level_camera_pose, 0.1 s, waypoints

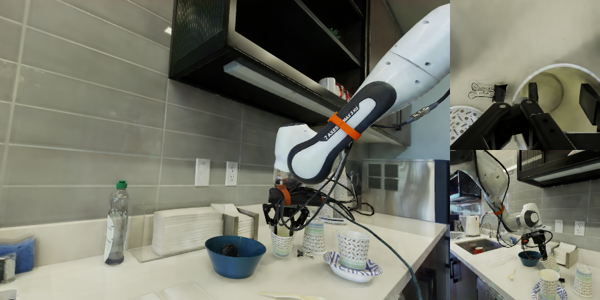R 199 195 713, 5 95 29, -99 2 11, 41. Camera 287, -1 -8 100, 100 -7 0
R550549428505595529401502511041

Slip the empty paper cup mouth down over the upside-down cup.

R550552417504595530401501511040
